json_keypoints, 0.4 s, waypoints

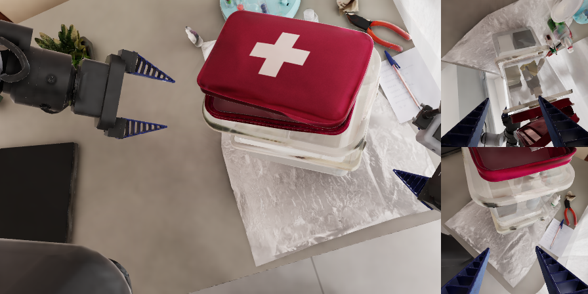R 311 -297 224, 37 61 -70, 87 -50 2, 70. L 391 85 236, 3 -71 -70, 96 -18 23, 75. Camera 150 -203 867, 24 27 -93, 6 -96 -27
{"right": {"points": [266.4, -370.8, 307.7, 271.7, -274.9, 222.9, 349.4, -319.2, 224.9]}, "left": {"points": [387.2, 170.4, 319.8, 436.4, 76.1, 246.7, 345.6, 93.6, 224.7]}}

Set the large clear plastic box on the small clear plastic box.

{"done": true}
